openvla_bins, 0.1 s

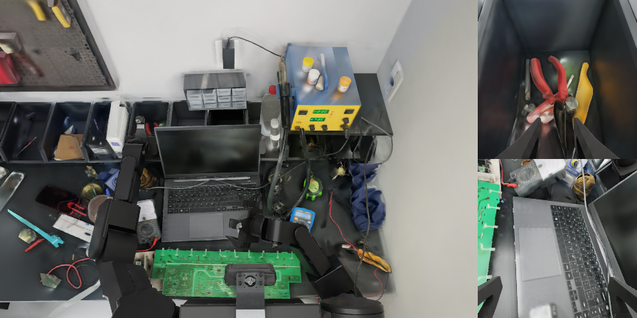R -22 194 1067, -76 -4 65, 16 -98 12, 96. L -340 -77 1283, 1 -33 94, 100 3 0, 29. Camera 1180, 0 -49 -87

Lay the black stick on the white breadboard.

128 128 128 128 128 128 246 129 138 116 132 129 129 79
